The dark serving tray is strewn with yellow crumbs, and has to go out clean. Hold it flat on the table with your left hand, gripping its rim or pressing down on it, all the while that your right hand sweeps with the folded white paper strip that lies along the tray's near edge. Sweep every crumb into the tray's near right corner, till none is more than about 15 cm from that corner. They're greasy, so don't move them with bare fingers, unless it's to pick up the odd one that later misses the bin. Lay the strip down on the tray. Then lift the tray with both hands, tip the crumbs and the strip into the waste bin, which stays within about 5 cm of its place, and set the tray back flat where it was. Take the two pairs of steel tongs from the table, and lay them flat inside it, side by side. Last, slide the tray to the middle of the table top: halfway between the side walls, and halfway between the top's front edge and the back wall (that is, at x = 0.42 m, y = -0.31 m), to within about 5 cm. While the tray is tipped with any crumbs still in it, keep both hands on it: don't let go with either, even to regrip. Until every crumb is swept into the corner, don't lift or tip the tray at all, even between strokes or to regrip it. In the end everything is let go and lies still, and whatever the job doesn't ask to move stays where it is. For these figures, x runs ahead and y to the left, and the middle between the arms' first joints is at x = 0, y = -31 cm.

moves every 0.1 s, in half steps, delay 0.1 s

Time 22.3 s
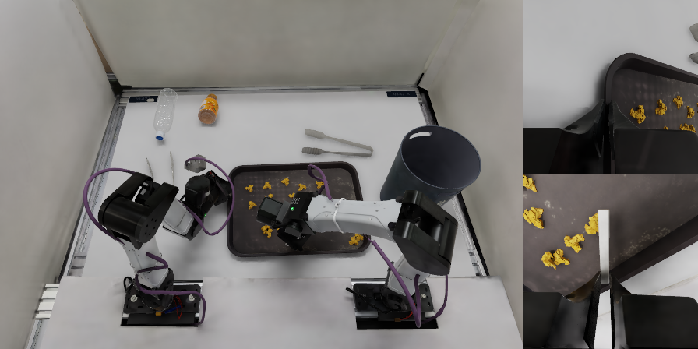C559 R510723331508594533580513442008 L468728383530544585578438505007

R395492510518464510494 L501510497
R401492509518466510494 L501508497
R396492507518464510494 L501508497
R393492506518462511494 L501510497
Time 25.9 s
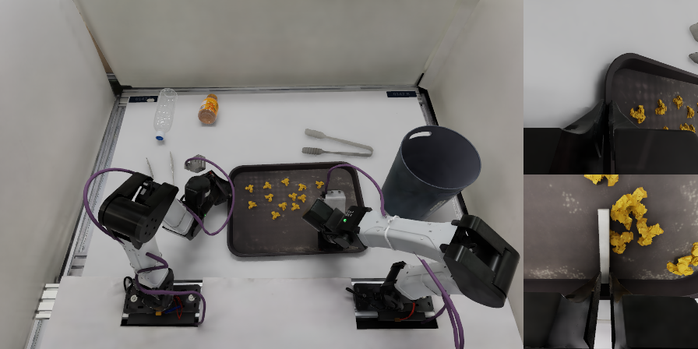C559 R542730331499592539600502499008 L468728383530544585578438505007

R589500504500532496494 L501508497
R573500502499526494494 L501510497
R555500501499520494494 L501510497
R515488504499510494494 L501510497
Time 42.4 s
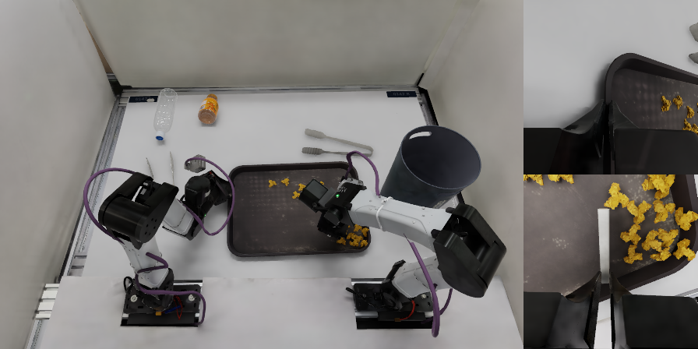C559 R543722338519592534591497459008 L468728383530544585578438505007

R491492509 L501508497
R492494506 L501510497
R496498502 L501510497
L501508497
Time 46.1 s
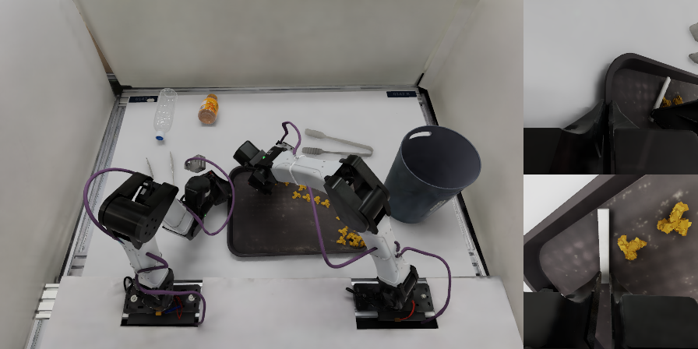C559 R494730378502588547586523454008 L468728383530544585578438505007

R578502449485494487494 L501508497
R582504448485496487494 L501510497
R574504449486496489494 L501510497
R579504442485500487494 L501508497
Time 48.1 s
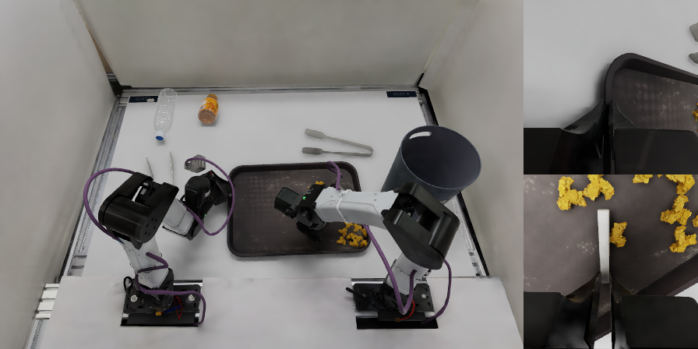C559 R531730339527591531576500434008 L468728383530544585578438505007

R505478496495508498494 L501510497
R490454511494504501494 L501508497
R477436521 L501508497
R489454509493500499494 L501508497
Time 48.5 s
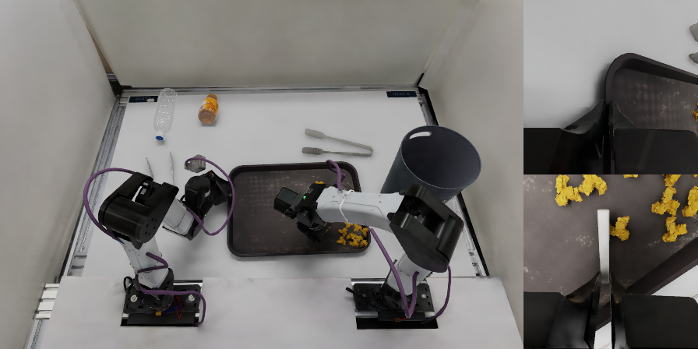C559 R528724341525591532574504433008 L468728383530544585578438505007

R508480494490500493494 L501510497
R523504483487500491494 L501508497
R523510483487500491494 L501508497
R518508485490500493494 L501508497
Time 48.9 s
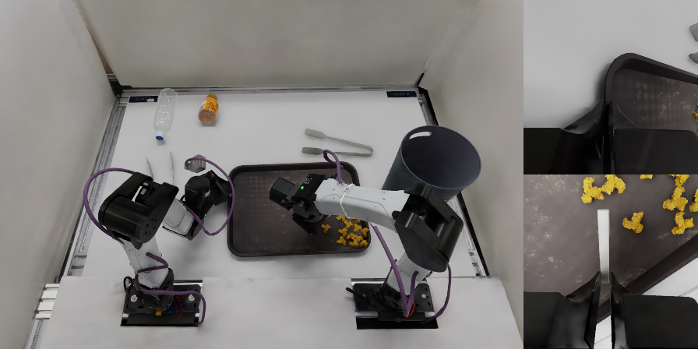C559 R527720342526591532574503432008 L468728383530544585578438505007

R514508487491500495494 L501508497
R510506489492498497494 L501510497
R507506490493498499494 L501508497
R506506493 L501508497
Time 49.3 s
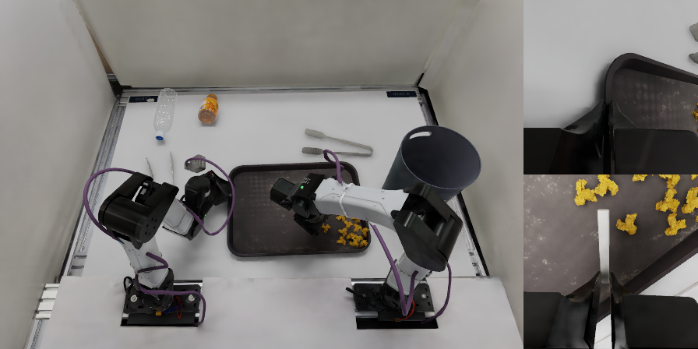C559 R529721341527591530573500432008 L468728383530544585578438505007

R504506494 L501510497
R502504495 L501510497
R502504495 L501508497
R503504497 L501508497
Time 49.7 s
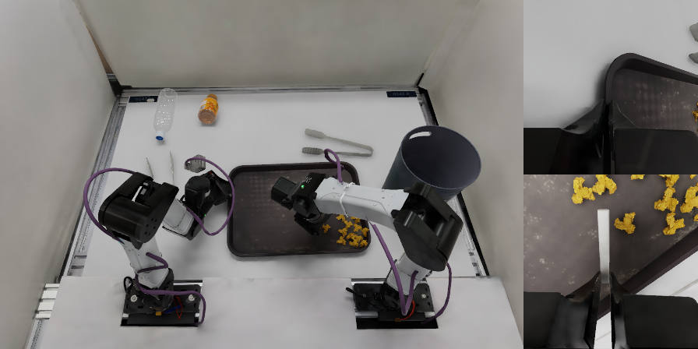C559 R529721341527592529574499433008 L468728383530544585578438505007

R503504497 L501508497
L501508497
L501510497
L501510497
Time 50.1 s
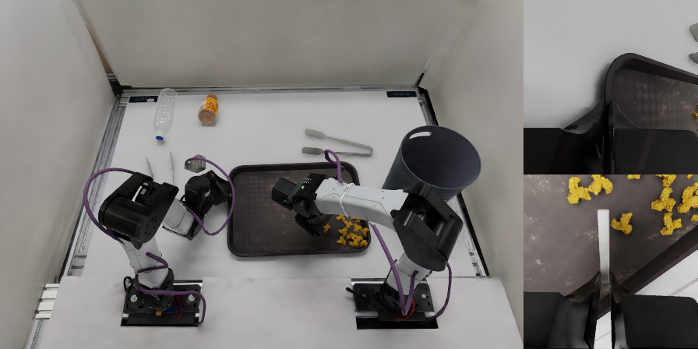C559 R529722340528592528574498433008 L468728383530544585578438505007

L501510497
R496500520500506500494 L501508497
R494500536501512502494 L501508497
R489500564501520502494 L501508497
R480492588502526505494 L501508497
R475488595504526509494 L501510497
R477488594502528510494 L501510497
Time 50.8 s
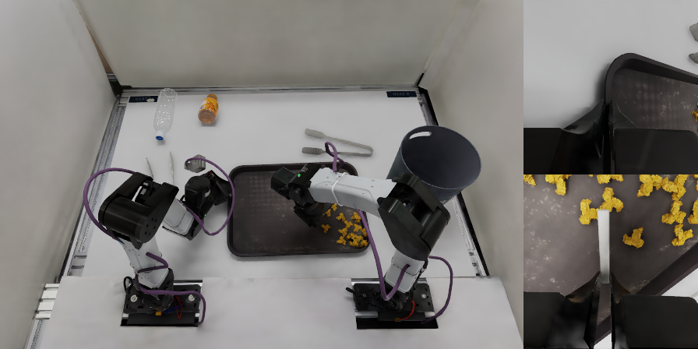C559 R528723351531592524566497425008 L468728383530544585578438505007

R479490590501528508494 L501508497
R479490589501530506494 L501510497
R479490590501532506494 L501510497
R483490589501532506494 L501508497
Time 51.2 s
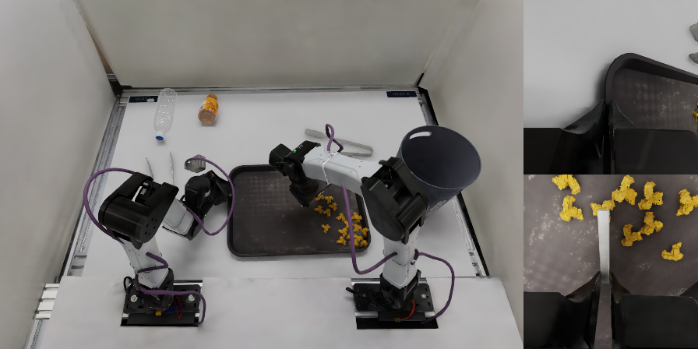C559 R525724365532593519555498417008 L468728383530544585578438505007

R486490585501532506494 L501510497
R488490586500532504494 L501508497
R488492586498534505494 L501510497
R489490568499528503494 L501510497
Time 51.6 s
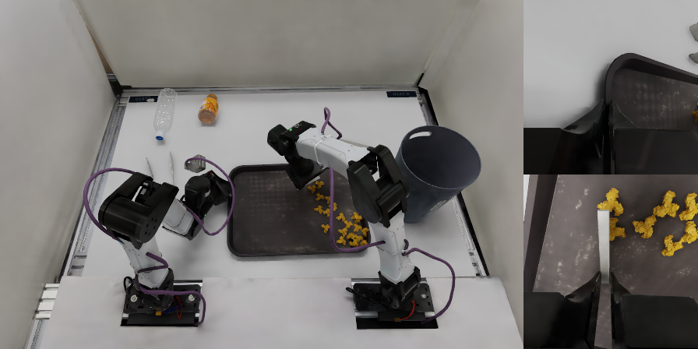C559 R523724380532594515543499410008 L468728383530544585578438505007

R494508551499524503494 L501510497
R500526533496520502494 L501508497
R498528521499514503494 L501508497
R499526513502510504494 L501508497
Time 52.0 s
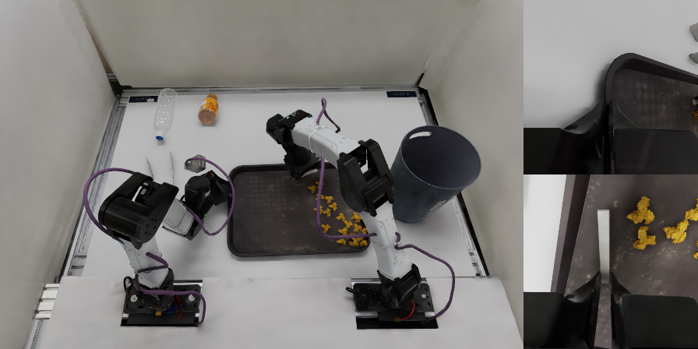C559 R522728386533594509535497407008 L468728383530544585578438505007

R499518507504506505494 L501508497
R496516502506502504494 L501510497
R497504493507500506494 L501510497
R499498483504498505494 L501510497
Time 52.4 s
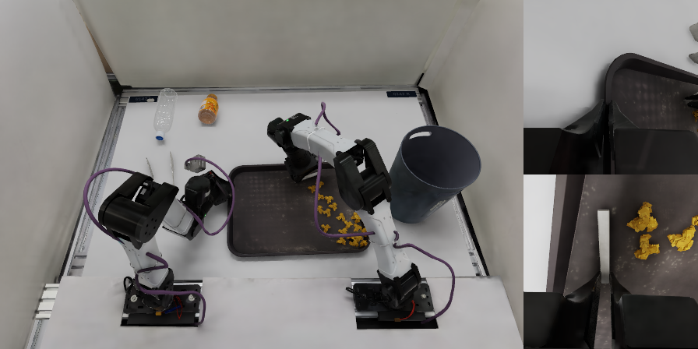C559 R523731386533594509535497406008 L468728383530544585578438505007

R506496455503492503494 L501508497
R514494430501486502494 L501508497
R512494435498486501494 L501510497
R506496431498482501494 L501508497
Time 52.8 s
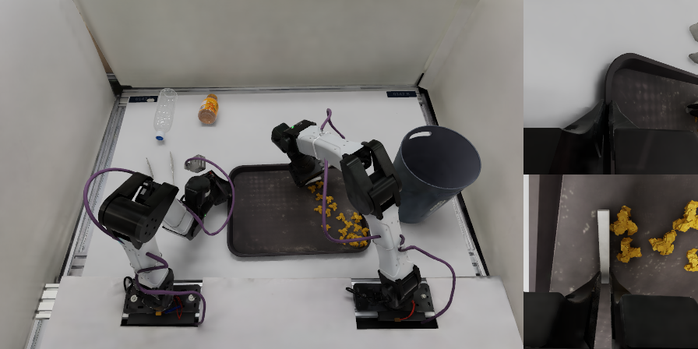C559 R526731377533594510538497407008 L468728383530544585578438505007

R499498435502478504494 L501510497
R500498436502480504494 L501510497
R500498423499478503494 L501508497
R499498426502478504494 L501510497
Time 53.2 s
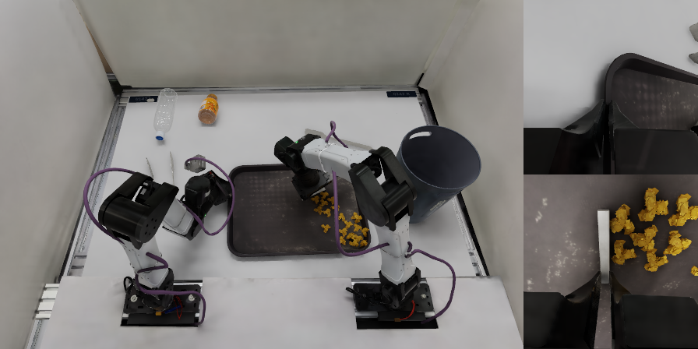C559 R528731368532594514545498411008 L468728383530544585578438505007

R501498434500482504494 L501510497
R503498424499480503494 L501508497
R500498423499480503494 L501510497
R502498431499484503494 L501510497
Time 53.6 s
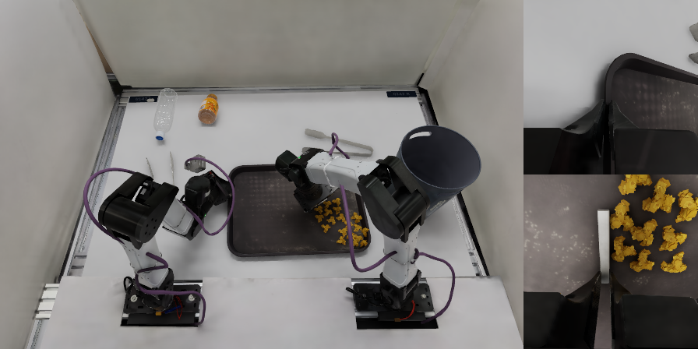C559 R529731358530594517553499415008 L468728383530544585578438505007

R501498420499482503494 L501508497
R501496420500482504494 L501508497
R500496432500486504494 L501510497
R500496428497488503494 L501510497
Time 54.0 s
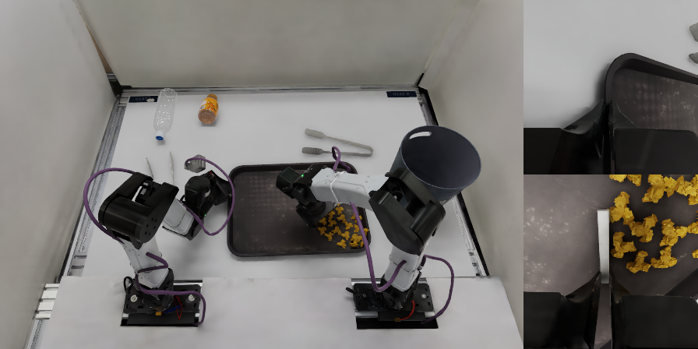C559 R531731345528594520562498421008 L468728383530544585578437505007

R497496431500490504494 L501508497
R501496434500492504494 L499508498
R501496438497494503494 L501510497
R494484481 L501510497
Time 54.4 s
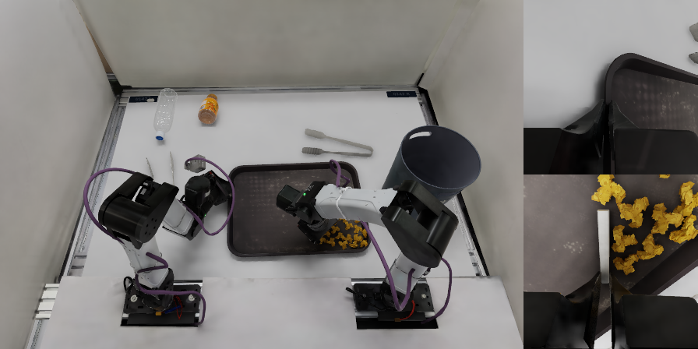C559 R531731336527594522567498426008 L468728383530544585578437505007

R489472509 L501510497
R479448527 L499510498
R464426536 L501510497
R472438530 L501508497
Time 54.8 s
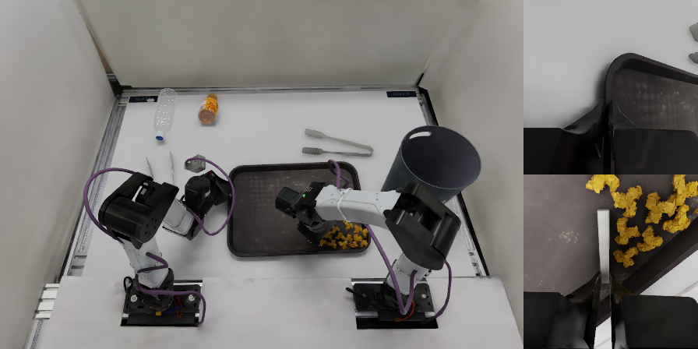C559 R528726338525594521567499426008 L468728383530544585578437505007

R489462514 L501508497
R506486499 L499508498
R505492498 L499508498
R501492502 L501510497
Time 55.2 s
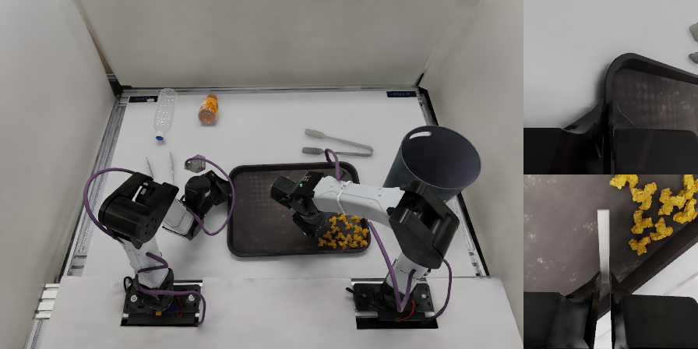C559 R527722339526594521567498426008 L468728383530544585578437505007

R497492503 L501510497
R496492506 L501508497
R494494505 L501508497
R495496504 L501508497
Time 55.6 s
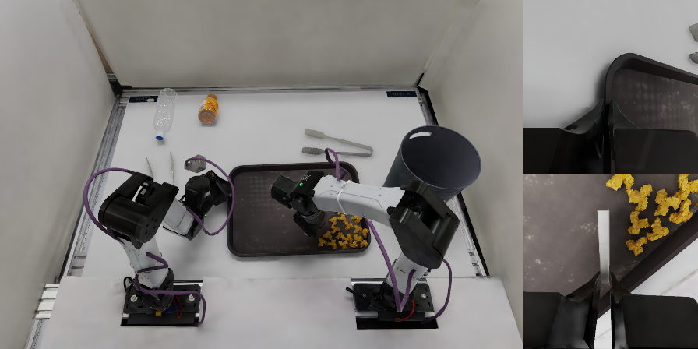C559 R527722339526594521567498426008 L468728383530544585578437505007

R496498502 L501510497
L501510497
L501508497
R502500519503504501494 L499508498
R503502536502506499494 L499508498
R507502565500510500494 L501510497
R507504583502512499494 L501510497
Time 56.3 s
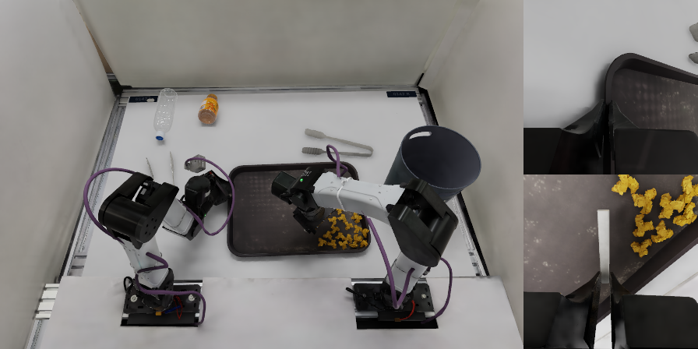C559 R527721344526594519564498423008 L468728383530544585578437505007

R510504590503514501494 L501508497
R508502591503512501494 L501508497
R509502593503512501494 L501510497
R508502595503512501494 L501508497
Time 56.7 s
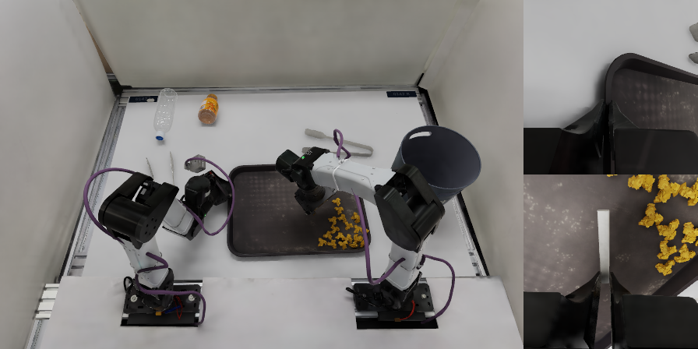C559 R529722358528595517557498418008 L468728383530544585578437505007

R507502565502506499494 L499508498
R509520549501504497494 L501510497
R507536541501504497494 L501508497
R505542531 L501510497
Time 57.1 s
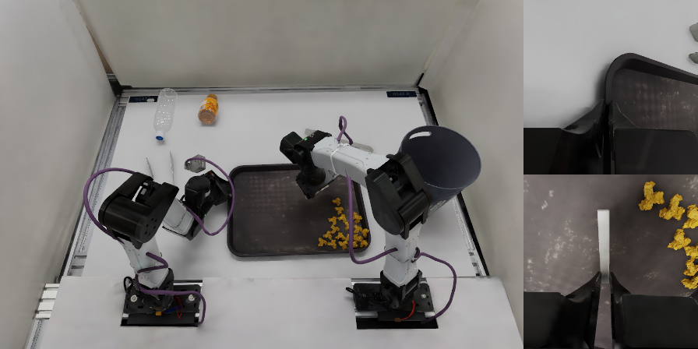C559 R530724368529595515553497415008 L468728383530544585578437505007

R500538524 L501510497
R497528512507500501494 L499508498
R495526502507498501494 L499508498
R507520490 L501510497
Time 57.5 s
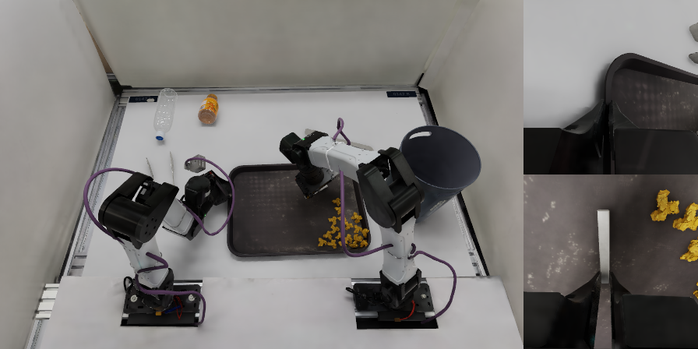C559 R530729371528595515551498414008 L468728383530544585578437505007

R518512481 L501510497
R538504468504508498494 L501508497
R552494459504514500494 L499508498
R568494447504522498494 L501508497
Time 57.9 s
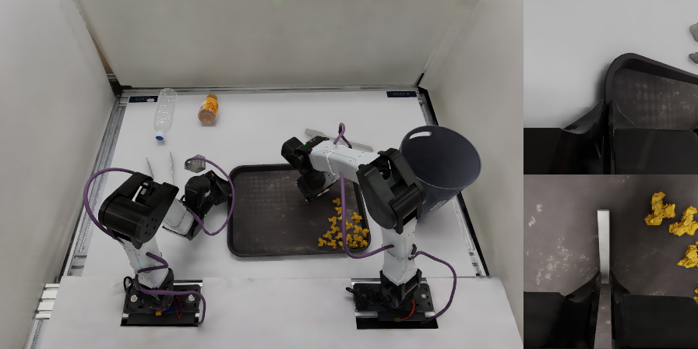C559 R533731366529595514551497414008 L468728383530544585578437505007

R572496450504528500494 L501510497
R564498458507530501494 L501510497
R556498464507528501494 L501508497
R539498476507522501494 L501508497
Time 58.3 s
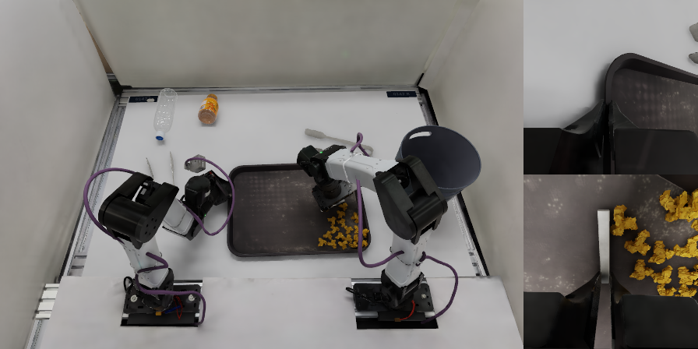C559 R544731359532594509540495409008 L468728383530544585578437505007

R529498482507518501494 L501508497
R524498485508514503494 L501510497
R514498492508512503494 L499510498
R505498498507508501494 L499510498
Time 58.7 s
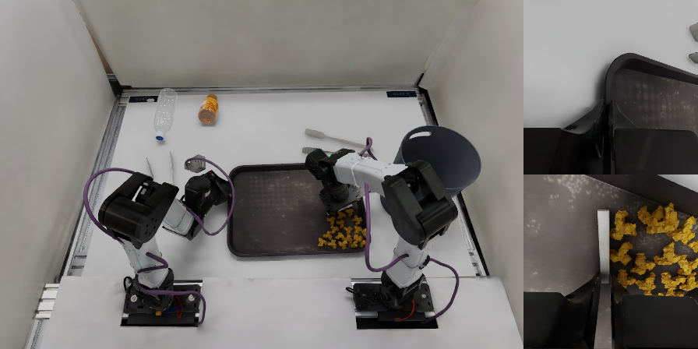C559 R547731357532594508535496406008 L468728383530544585578437505007

R497498508507506501494 L501508497
R493496514505506502494 L501508497
R491496519505504502494 L501510497
R488496523504504500494 L501508497
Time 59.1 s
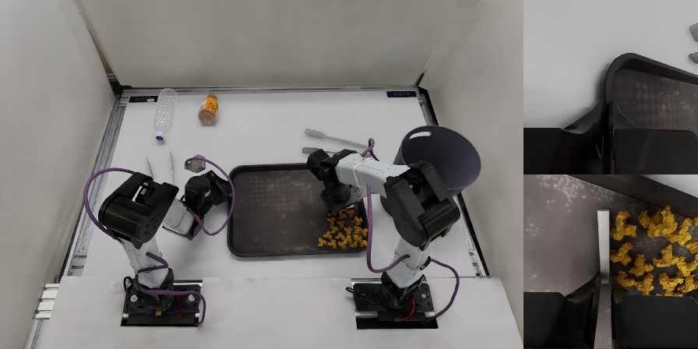C559 R547730358532594509534497406008 L468728383530544585578437505007

R492498521 L501508497
R495500513 L501508497
R501500506 L499510498
L499510498
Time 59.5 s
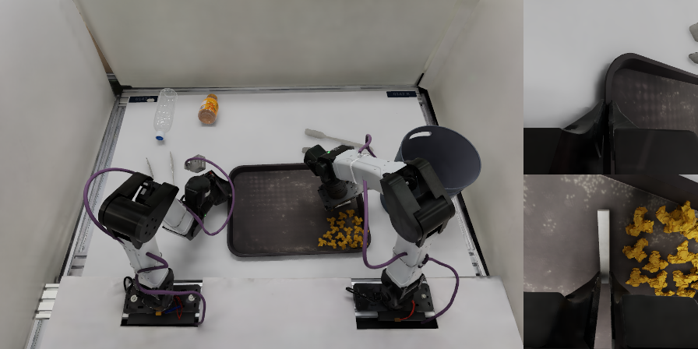C559 R545730361531595509534498406008 L468728383530544585578437505007

L501510497
L501510497
L501508497
L499508498
L501508497
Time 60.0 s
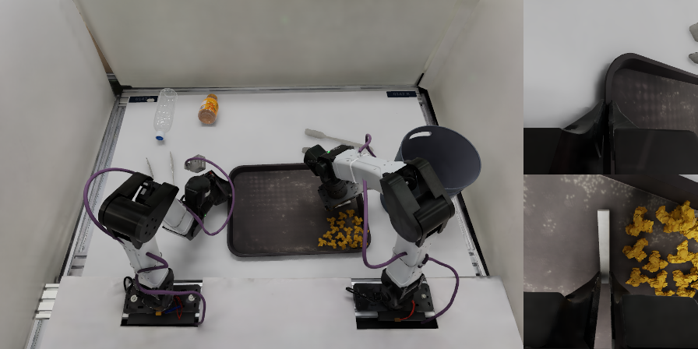C559 R545730361532594509533498406008 L468728383530544585578437505007

L501508497
R503500501502502499516 L501508497
R503500501502500499516 L501508497
R503500501502500499514 L501508497
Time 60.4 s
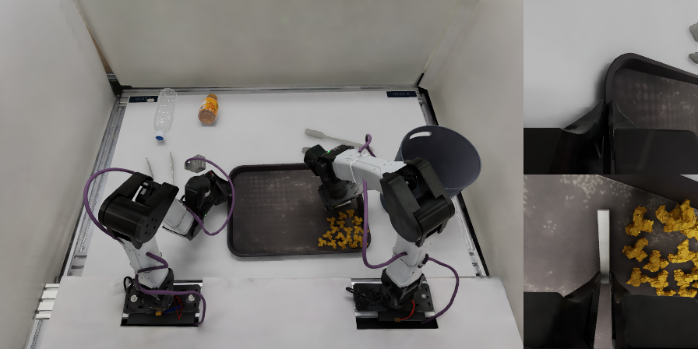C559 R545730361532594509532498405021 L468728383530544585578437505007

L501510497
L499510498
L499508498
L499508498
R503478501498490496500 L501510497
R503456501497480493500 L501510497
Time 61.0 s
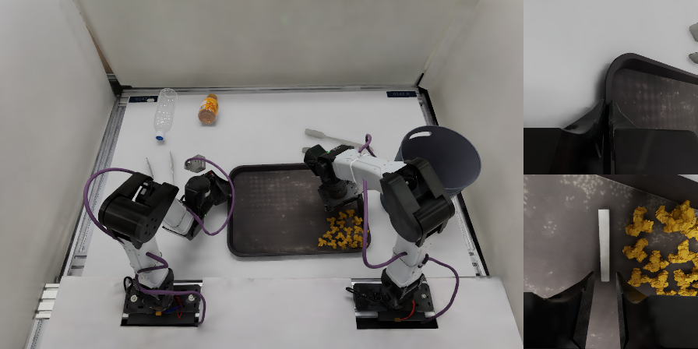C559 R546730361532594509532498405022 L468728383530544585578437505007

R500438496492466488500 L501508497
R493426494491454484500 L501508497
R492436482488446483505 L501508497
R490450467486440480505 L501510497
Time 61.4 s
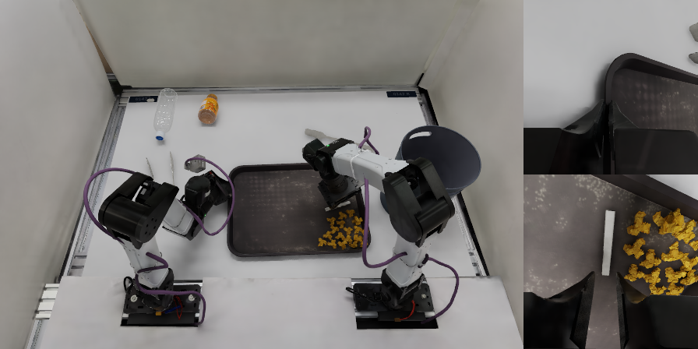C559 R546724361536593510545493411024 L468728383530544585578437505007

R488464459485438481500 L501508497
R487472462486440480500 L501508497
R484474465487440482500 L501508497
R483476468489440481500 L499510498
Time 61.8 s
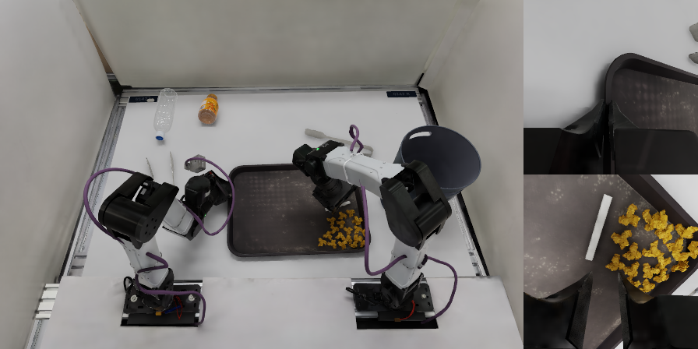C559 R544722355542590514565481427027 L468728383530544585578437505007

R483480468487440482500 L501508497
R485482467487440482500 L501508497
R487484466487440482500 L501508497
R489486466486440480500 L499508498
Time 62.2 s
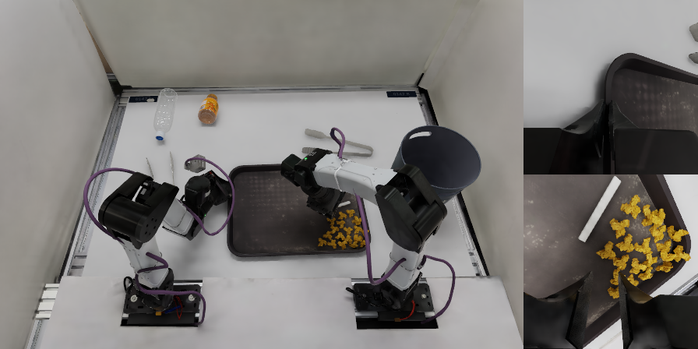C559 R542721350544587520580472448027 L468728383530544585578437505007

R490488463486440478500 L501510497
R494490461486442478500 L501508497
R497492460485442476505 L501508497
R497492460485442476505 L501510497
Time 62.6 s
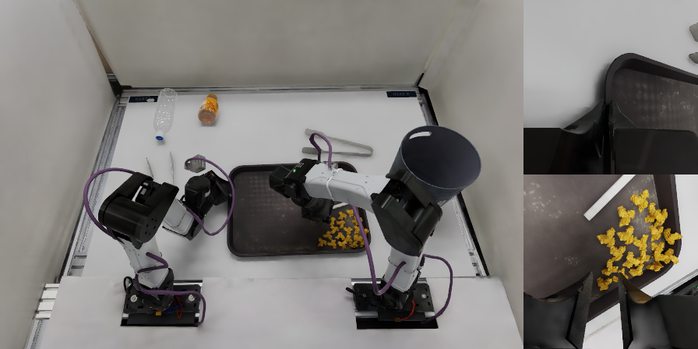C559 R539720345545585528588463472028 L468728383530544585578437505007

R497492460485442476500 L501510497
R495492460485440476500 L501508497
R496492462485440476500 L499510498
R494492463487442475500 L499508498
